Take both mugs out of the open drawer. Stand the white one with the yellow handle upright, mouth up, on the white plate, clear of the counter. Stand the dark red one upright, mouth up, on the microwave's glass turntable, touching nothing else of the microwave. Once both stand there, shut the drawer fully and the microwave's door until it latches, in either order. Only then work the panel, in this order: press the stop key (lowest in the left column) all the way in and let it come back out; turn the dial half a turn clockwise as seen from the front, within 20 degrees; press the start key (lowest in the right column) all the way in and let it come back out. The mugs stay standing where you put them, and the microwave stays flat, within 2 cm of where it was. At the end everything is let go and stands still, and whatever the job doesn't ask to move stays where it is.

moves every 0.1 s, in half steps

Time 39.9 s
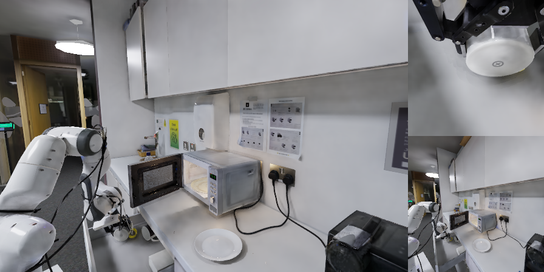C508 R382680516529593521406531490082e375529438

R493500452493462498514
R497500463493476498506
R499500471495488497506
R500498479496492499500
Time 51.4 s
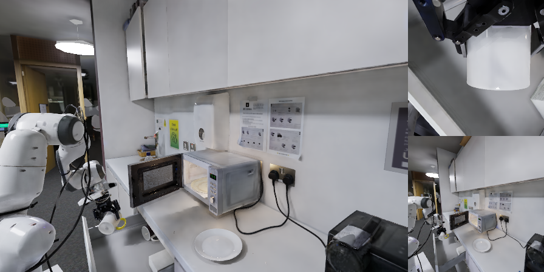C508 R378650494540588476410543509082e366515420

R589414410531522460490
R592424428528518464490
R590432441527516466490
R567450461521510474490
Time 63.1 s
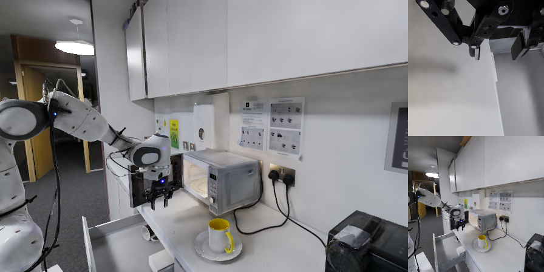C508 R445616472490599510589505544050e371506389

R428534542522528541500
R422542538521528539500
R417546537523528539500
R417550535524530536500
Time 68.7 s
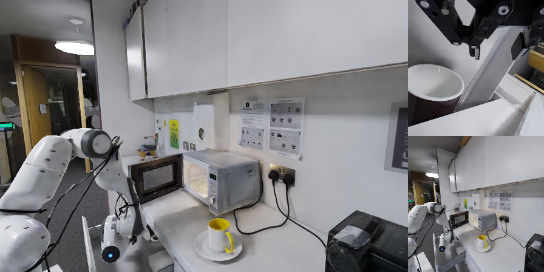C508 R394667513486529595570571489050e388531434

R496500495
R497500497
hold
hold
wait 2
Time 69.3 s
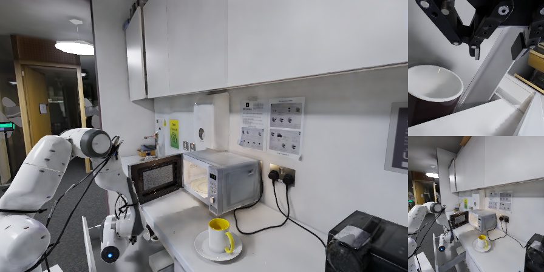C508 R394667512486529595570571488050e388530434

R530506503499508503485
R556510505497514503484
R576514507497520505487
R581514518501524504500
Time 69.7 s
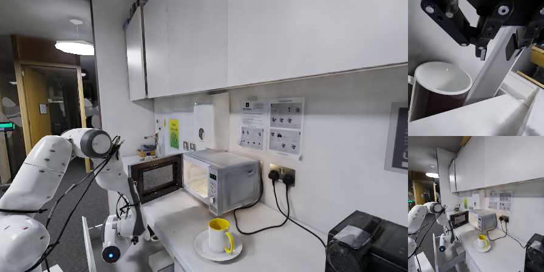C508 R398667512489530595569571486035e389530433

R573514525505524503500
R554518524505520503500
R541522529508518504500
R531524532508518504500
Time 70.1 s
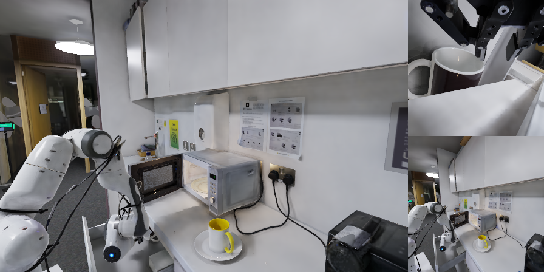C508 R406666514498529596567571480035e390531433

R526524534508516504500
R519524534508514504500
R519522534509512501500e531536519
R519522532509512501500e535536516
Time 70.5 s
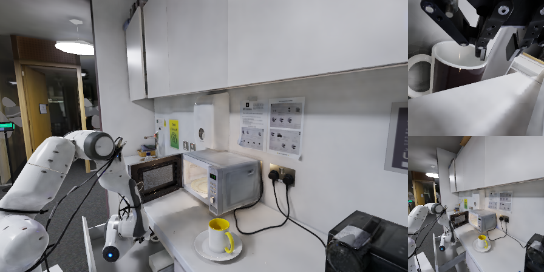C508 R407667517503526596565573478035e391533435

R519522525506510500500
R521522520506510498500
R519522521505508496500
R516522518505506496500
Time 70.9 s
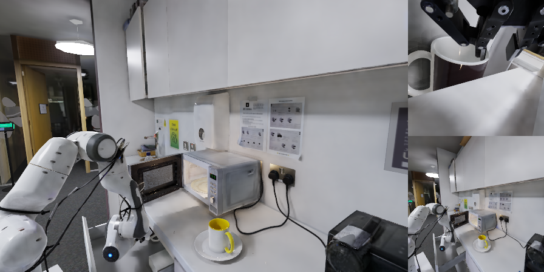C508 R409667519505525597563574477035e393534435

R514520517505506496500e526528510
R513520513503506497500e526526510
R514520510503506497500
R514520510503504497500
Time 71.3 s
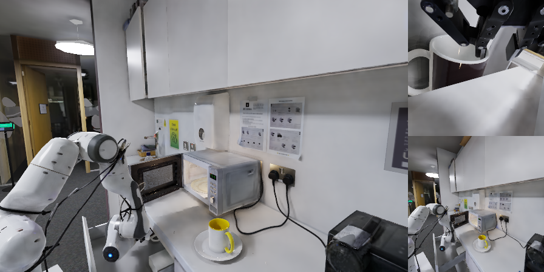C508 R409667520505524597563574478035e394534434

R514522510503504495500
R509520510
R506514506
R501508504
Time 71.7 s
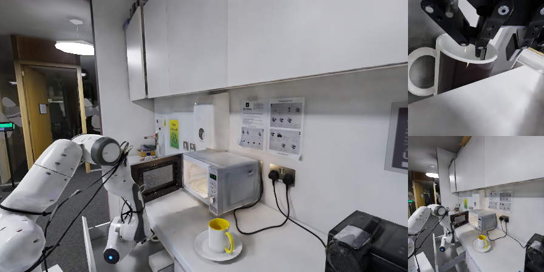C508 R410670521507524597564573477035e396537436

hold
R500496500
R500492500
R499492498
R499494498
R499494498
R499494498
R499494498
R499494498
R499494498
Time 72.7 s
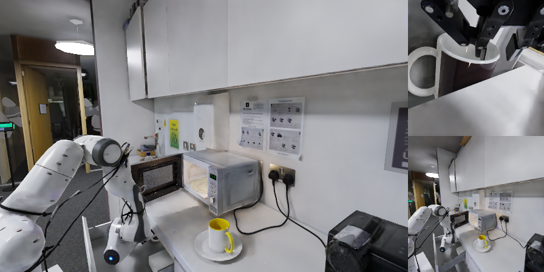C508 R410670521508523597564573477035e397538436

R499494498
R499496496
R499498496
R498500494
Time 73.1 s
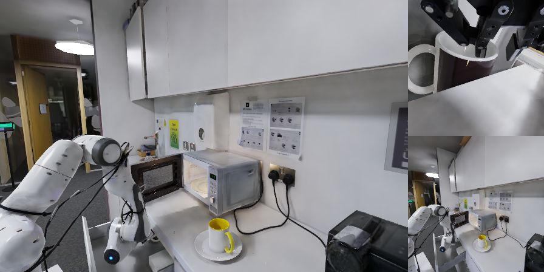C508 R410670522508523597564573478035e397538436

R498500494
hold
hold
hold
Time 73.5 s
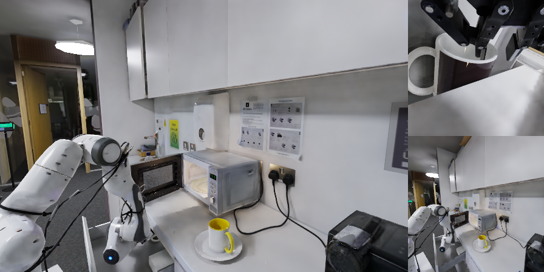C508 R410669521508523597564573477035e396537436

hold
hold
R500502500499500503465
R500502500499500503465
R500502500499500503468
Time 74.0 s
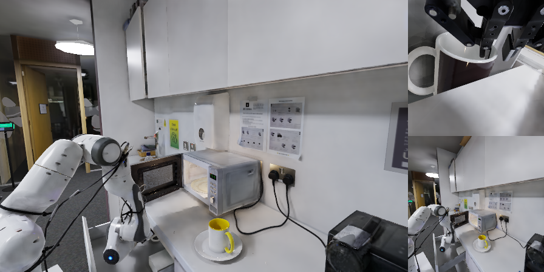C508 R410669521508523597564573477024e396537436

R500502500499500503476
R501502502501500502485
R499502503501500502491
R499502503501500502491
R499502503501500502491
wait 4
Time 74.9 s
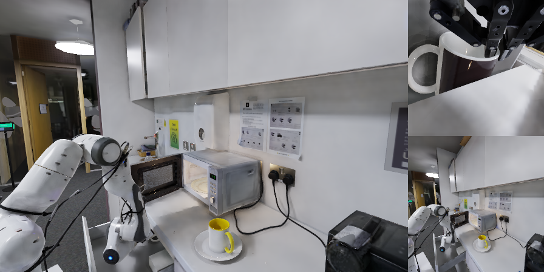C508 R410669521508523597564573477010e397537436

R482502489500488500491
R464502478500474500491
R447502465498462501491
R437500453498458501491
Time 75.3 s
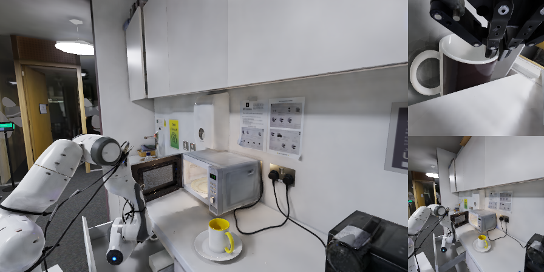C508 R407669520499523597566574483009e397537435

R425500442496454501492
R415500437496452499493
R406498432494450500493
R404496430493450498493
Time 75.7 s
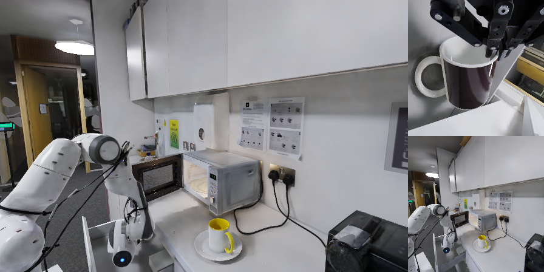C508 R395669512474526593567574499008e397535434

R427496444493462498493
R430494445492460496493
R429492443492456496493
R426490440492448496493
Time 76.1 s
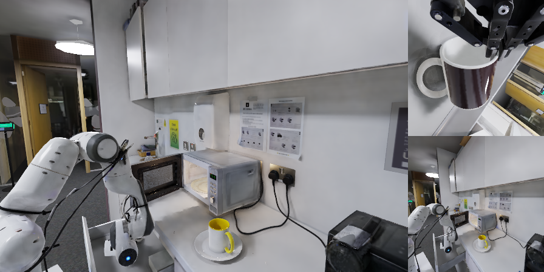C508 R385669504455529585566574510007e396534432

R425488438492446494493
R428486439492446494493
R431486442494444494493
R443486455496458495493e484482490
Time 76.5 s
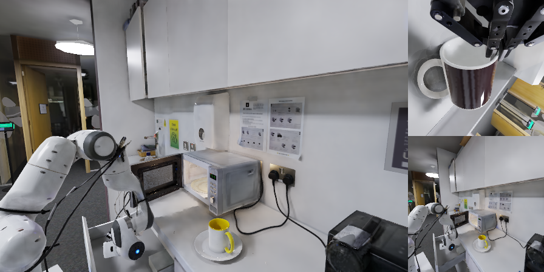C508 R376669496437532571563574522007e395532432

R459486469499472496493
R476486485501484497540
R484486490504490499540
R488486495504492499540
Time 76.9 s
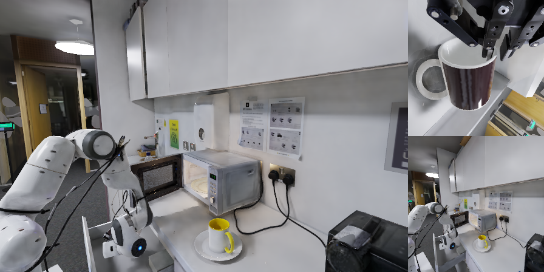C508 R372669493431534564561574528022e394531431

R491488497504494499531
R491488497504496499523
R492488496504496499514
R492490496502496499506
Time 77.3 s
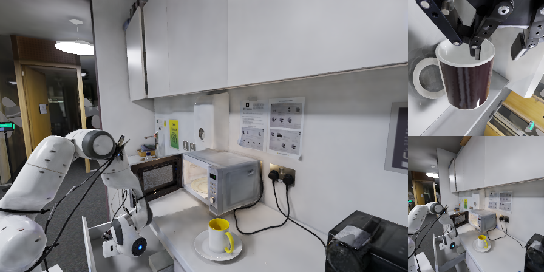C508 R371668493430534563561574529049e394531431

R494492496
R497494497
R497498497
hold
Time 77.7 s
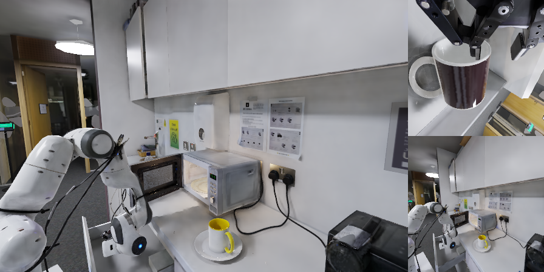C508 R370667492429534562561573530049e393530430

hold
hold
hold
R516498478500496487500
R530496457498490473500
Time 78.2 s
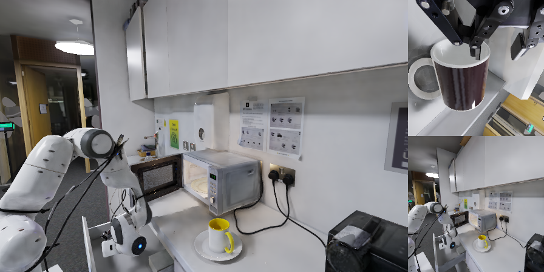C508 R371668491429535561562573530049e393529429

R536484450495486459539
R537468452495486451539
R526450469495484447537
R512438479495482447528
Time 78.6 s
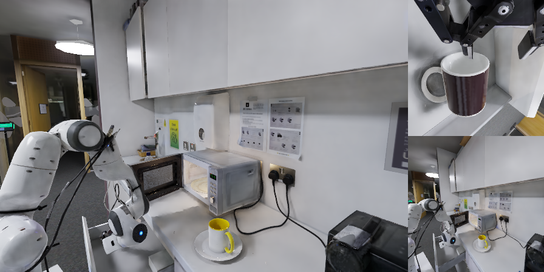C508 R376665485434551555573559534072e386521422

R505436488495482445520
R502440493495484445512
R497454505493484447500
R493468517492484448500
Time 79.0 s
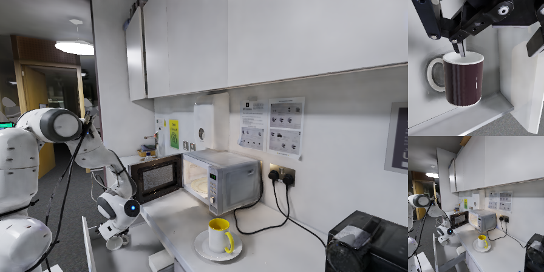C508 R376658486445569548583537541088e374512410

R488492535492484450500
R486512549492486450500
R486528559493486452500
R487536565493490458500
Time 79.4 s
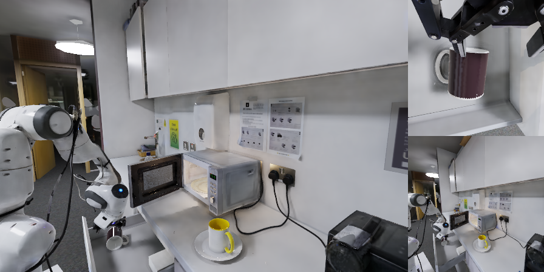C508 R373657491461583541586516549088e368510408

R490538566493494466500
R496538552495498478500
R500540546494500483500
R503538543495500485500
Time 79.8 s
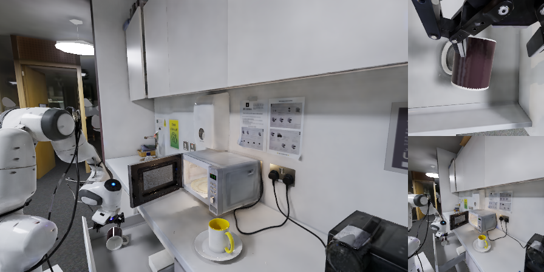C508 R372660496470588538585506553088e366512413

R503536541498500486500
R498532540498500486500
R497530537498500486500
R497530535496500489500
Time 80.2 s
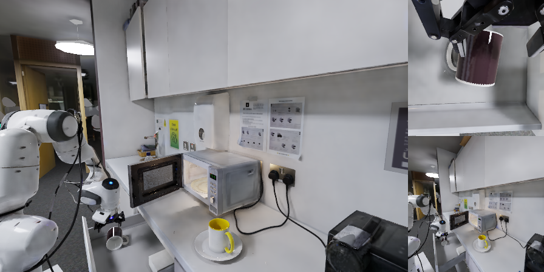C508 R371661500476590537584500554088e365513416

R497530535496500489500
R498528532496500489500
R500526527498502492500
R500524521496502495500
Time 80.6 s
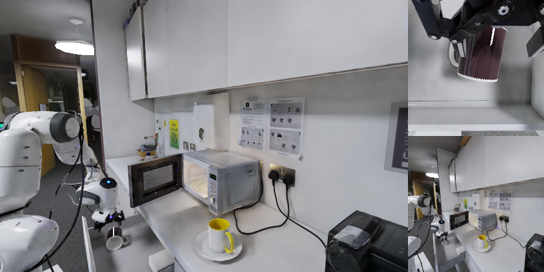C508 R371663502479591536583497556088e364515419

R501522516
R503520516
R502518514
R502518514
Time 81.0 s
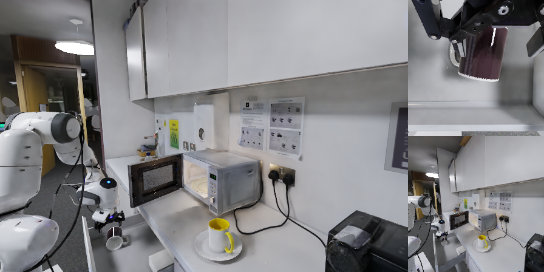C508 R371663503480591536583497555088e364515420

R502516512
R499514509
R500508506
hold
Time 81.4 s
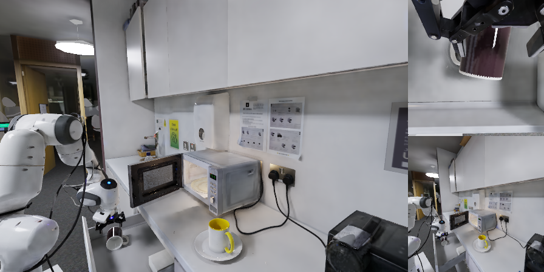C508 R371666504481592535584497555088e365517423

hold
R499494498
R499494498
R499494496
R499494496
R499494496
R499494496
R499494496
R499494496
R499496496
R499496496
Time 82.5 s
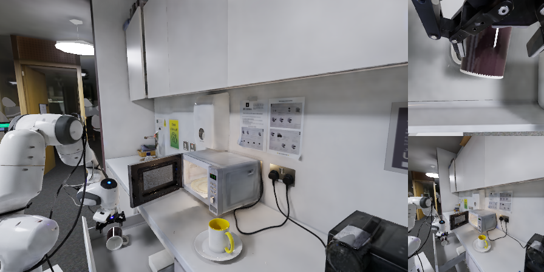C508 R371665505481592535584497554088e365517423

R500498494
R500500494
R501500496
hold
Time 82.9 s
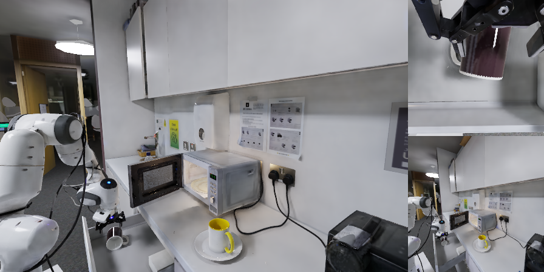C508 R371665504481592535584497554088e364517422

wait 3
R505502503501510502500
R512504505501518502500
R520508508500526500500
R523510512502530499500
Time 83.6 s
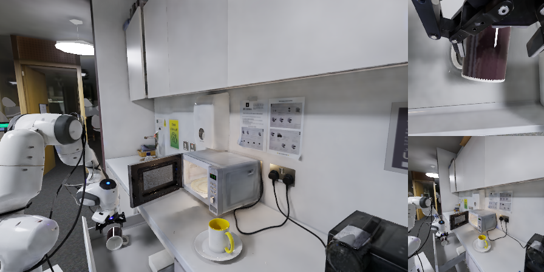C508 R372665503483592536588497548088e364517423

R517528513502524499500
R512546517502514499500
R510558518
R510566518
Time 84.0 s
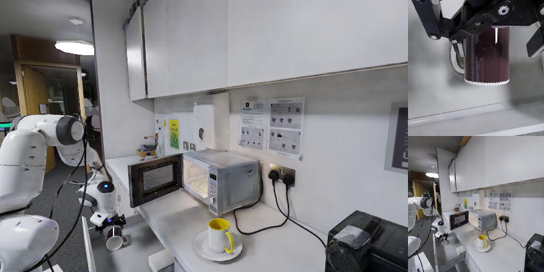C508 R373668503484591539592498540088e365518425

R512566517
R514560518
R514548518
R512540519
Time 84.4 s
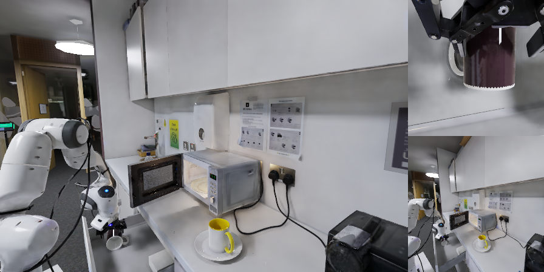C508 R373673503485591538592499540088e366521429

R510538518
R508534518
R507536517
R507538515
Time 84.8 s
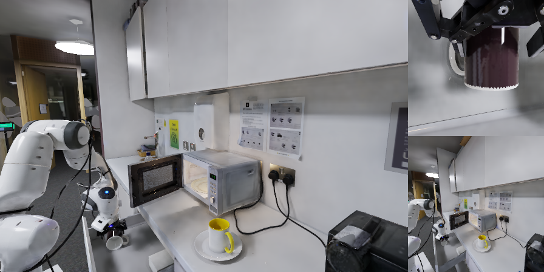C508 R374675504485591539592498540088e365523431

R506538513
R506538513
R506540513
R506540513
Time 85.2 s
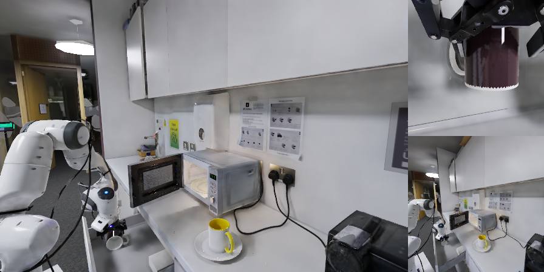C508 R374675504486591539592497540088e365523432

R506540513
R506538513
R506532513
R506524513
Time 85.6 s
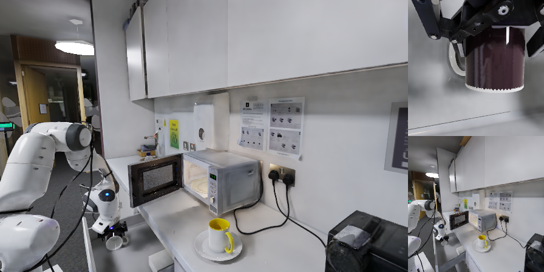C508 R374679504486591538592497540088e365525434

R505516509
R502506506
hold
R498494501
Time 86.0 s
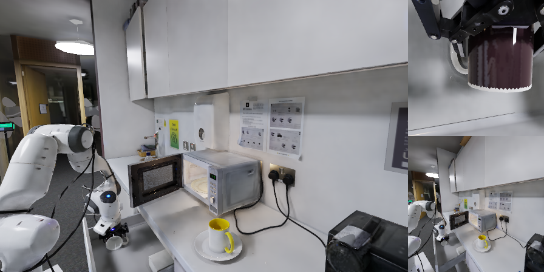C508 R375681506486591538591497541088e365527437

R497492499
R499494496
R499494496
R499494496
R499494496
R499494496
R499494496
R499494496
R499494496
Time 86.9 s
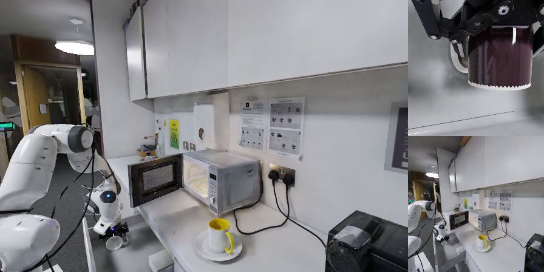C508 R375680506486591539591497540088e365527436

R500496494
R500498494
R499498496
hold
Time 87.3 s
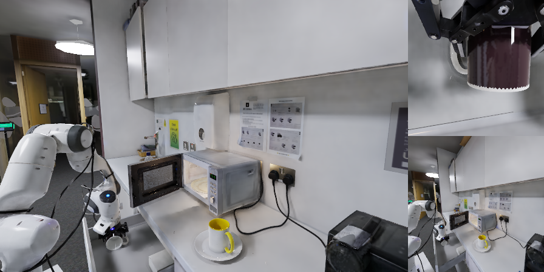C508 R375680505486591539591497540088e365526436

hold
hold
hold
R500502500500500500460
R500502500500500500460
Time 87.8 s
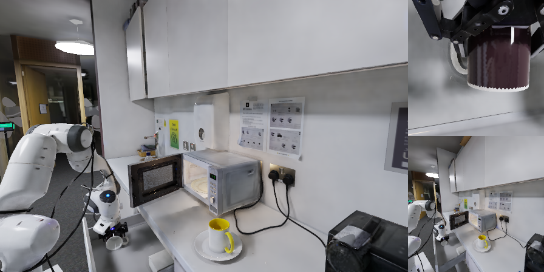C508 R375680505486591539591497540084e365526436

R500502500500500500460
R500502500500500500460
R500502500500500500460
R500502500500500500460
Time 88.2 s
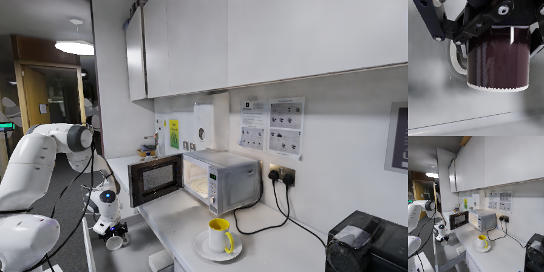C508 R375680505486591539591497540081e365526435

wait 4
R500486500
R500470500
R498438501
R499406503
R499412503
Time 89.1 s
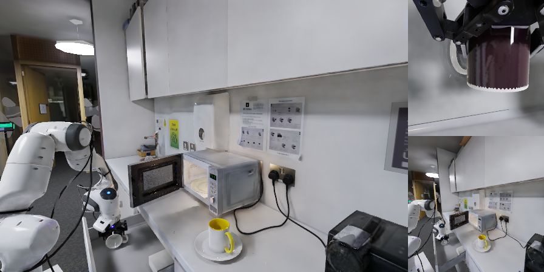C508 R374676505485591537591498542081e365524433

R503428501
R506452498
R510472497
R510482499
